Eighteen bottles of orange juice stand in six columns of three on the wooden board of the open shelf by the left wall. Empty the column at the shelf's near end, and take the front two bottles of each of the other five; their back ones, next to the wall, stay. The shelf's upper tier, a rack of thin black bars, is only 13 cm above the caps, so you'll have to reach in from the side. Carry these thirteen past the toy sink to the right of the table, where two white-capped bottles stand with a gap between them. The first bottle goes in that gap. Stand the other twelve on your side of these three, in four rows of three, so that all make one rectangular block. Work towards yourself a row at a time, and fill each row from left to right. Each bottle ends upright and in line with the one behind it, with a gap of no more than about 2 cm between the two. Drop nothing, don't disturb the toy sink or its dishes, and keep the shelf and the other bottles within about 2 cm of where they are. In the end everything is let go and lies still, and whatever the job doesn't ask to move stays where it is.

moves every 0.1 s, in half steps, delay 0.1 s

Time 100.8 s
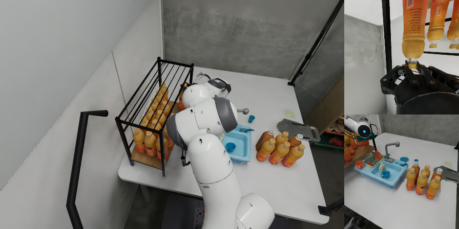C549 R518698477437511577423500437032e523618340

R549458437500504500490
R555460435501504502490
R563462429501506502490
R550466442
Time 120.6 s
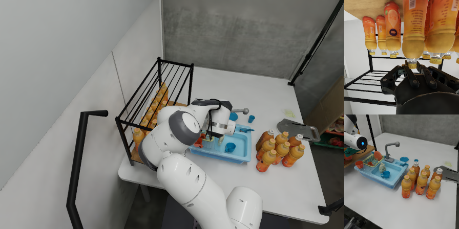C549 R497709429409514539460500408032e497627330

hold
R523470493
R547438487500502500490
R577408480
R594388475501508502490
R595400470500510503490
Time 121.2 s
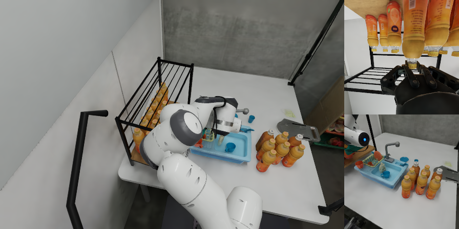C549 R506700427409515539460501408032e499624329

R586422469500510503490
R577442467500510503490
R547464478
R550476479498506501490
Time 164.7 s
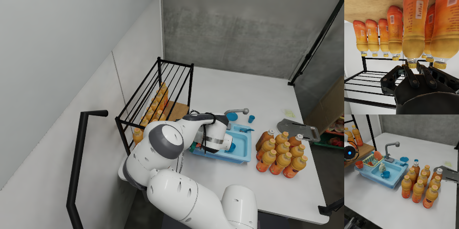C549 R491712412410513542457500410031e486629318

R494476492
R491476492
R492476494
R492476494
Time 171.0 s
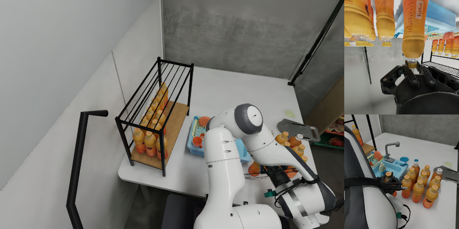C549 R620725373486512598401500486031e556643357

R568560484497514500490
R565562487497514500490
R559558487497512500490
R549554487497510500490
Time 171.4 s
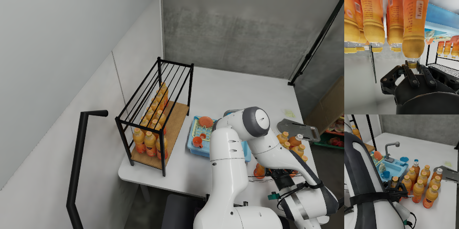C549 R629731372492512599400501492031e563646357

R539552488498508501490e541528496
R531548487498508501490e537524497
R525546489497506500490
R521542488497506500490
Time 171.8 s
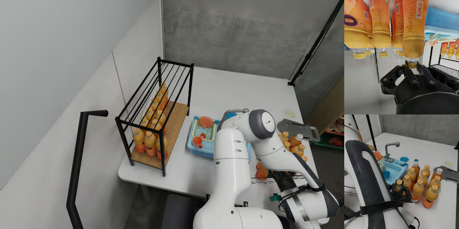C549 R632734371495512599400499495031e567648356

R517540489
R512542490
R511544488
R510542487
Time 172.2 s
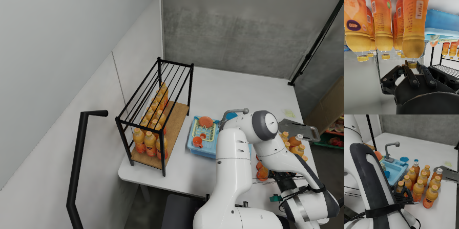C549 R634736372495512599400498495031e569648356

R508538485
R507532486496502495490
R507530486
R507528486e513518500
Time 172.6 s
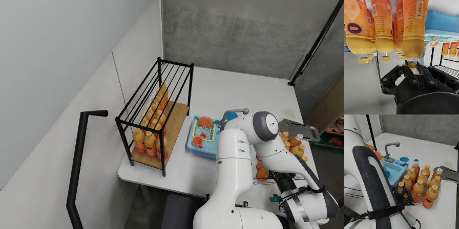C549 R634737371495512599400499495031e570650356

R505526488e513516500
R504518492
R503508495
R500508497
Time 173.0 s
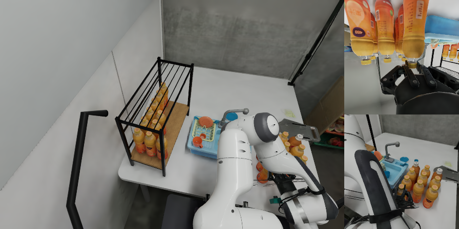C549 R635740370496513599400500496031e571651356

R499508498
R499508498
R499508498
R500508497
R500508497500500500520
R500508497500500500520
R500508497500500500520
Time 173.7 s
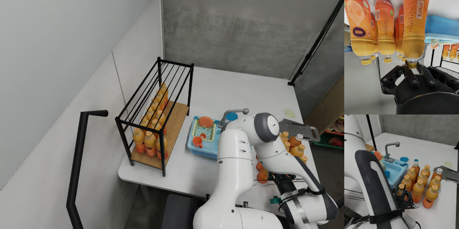C549 R635740370497512599400501496037e571651356

R497506497498500501514
R496502501498500501506
R494500502
R494498502
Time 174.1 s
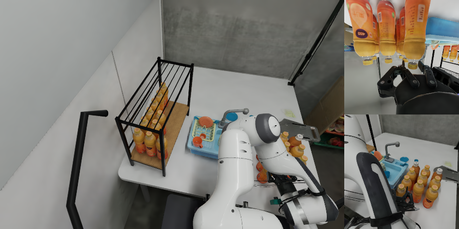C549 R635741370497513599400501497052e572652356

R495498504
R495498504
R495498504
R495498504
R497498503
R501468483
R506438464498504501500
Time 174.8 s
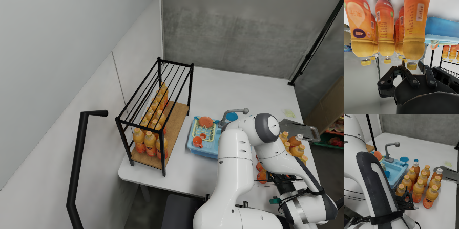C549 R635741370496513599400501496052e570651356

R495410457497506503500
R478392456497506503500
R442392462498508504500
R412398467500508506500
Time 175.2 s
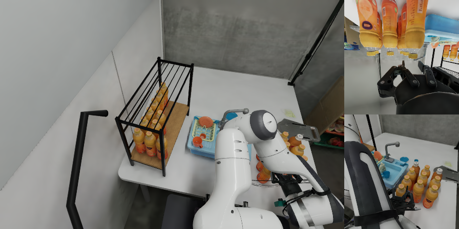C549 R634728363500517599400502500052e564645356

R422426479502506506500e418434493
R444452487502504506500e445456494
R474472494504502505500
R495480497
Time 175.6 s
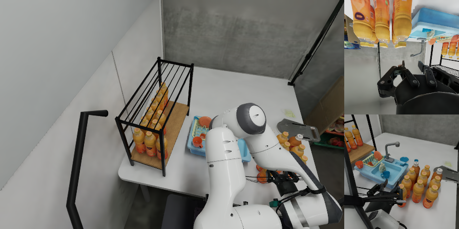C549 R625723361501518598400501501052e556640356

R504482499
R506482500
R503482500
R503486500
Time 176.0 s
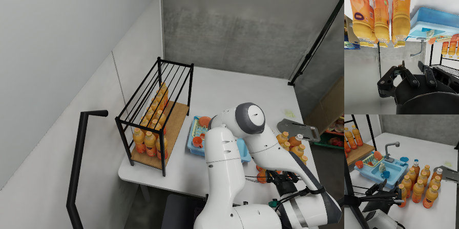C549 R625721361502517599400501502052e555639356

R500490500
R499496498
hold
hold
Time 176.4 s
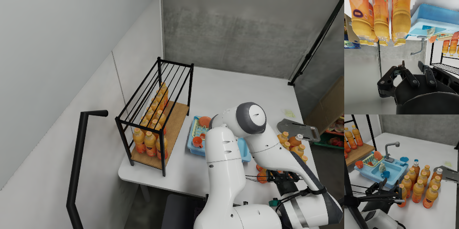C549 R625720361502516599400500502052e556638355

R489502509500496500500e493500501
R461500541500482500500e470500502
R419496584502464499500e437500503
R364494631500440497500e398502503
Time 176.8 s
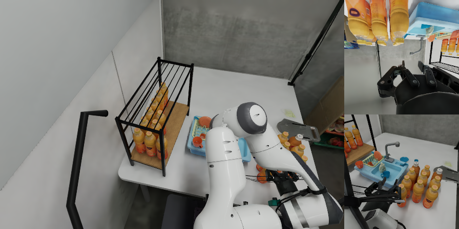C549 R622719364496514599400498497052e552637355

R305494662500420494500e360504498
R247492672499402493500e331506489
R304498621499426493500e368510489
R277498602498420491500e363512477
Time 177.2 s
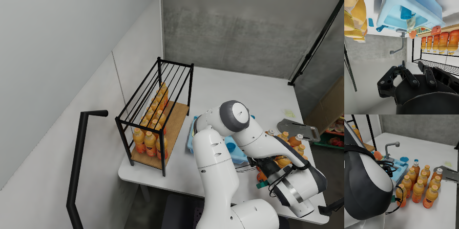C549 R591716388456511589410498456052e536636354

R245496577499412493500e358514463
R196494558499396493500e344514446
R268502539499420493500e379516456
R256504515499418490500e374518444
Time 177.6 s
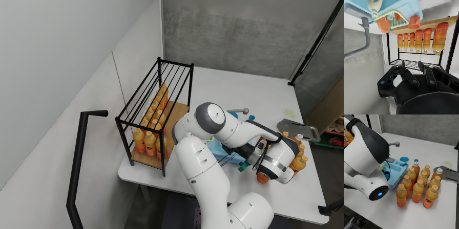C549 R548713399419510558442499419052e514636347

R256502484499416490500e379518434
R246500460499412490500e380520423
R260504446499416490500e386522421
R302510442499428490500e405522428
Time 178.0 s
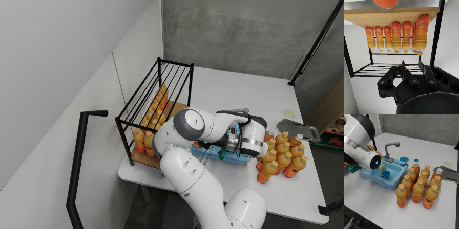C549 R512709394403510520480500402052e499635337

R367514450499450490500e433524449
R433518467501470492500e462524474
R479520484499486493500
R501522492500494494500
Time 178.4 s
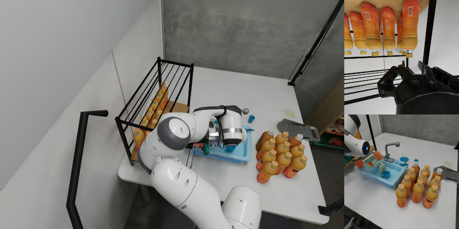C549 R499709390401512505495500400052e492635331

R502522493500494494500
R499524493500494494500
R496524493499494496500
R495522494499494496500
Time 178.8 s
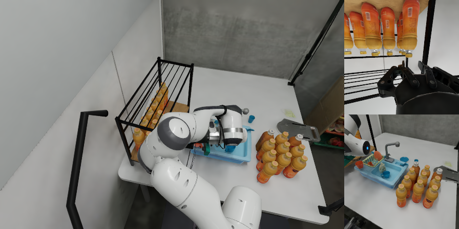C549 R500710389401513505495500400052e492637331

R495518497
R493512498
R493508498
R494502500
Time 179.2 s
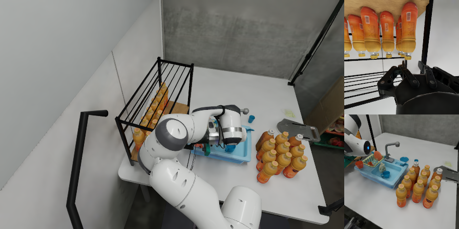C549 R500712389401514502498500400052e491639331

R497498500
R498496501
R498496501
R498496501
R498496501
R498496501
R498496501
R498496501
R498496501
R498496501
R498496501
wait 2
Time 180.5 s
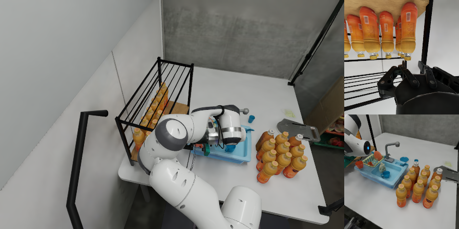C549 R500712389401514502498500400052e491639331

hold
hold
hold
hold
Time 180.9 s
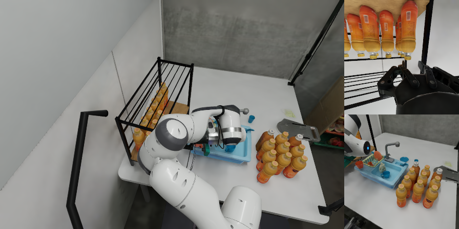C549 R500711389401513503497500400052e491638331

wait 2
R471506506
R442510509
R430512510
R426510508497498497500e467496457
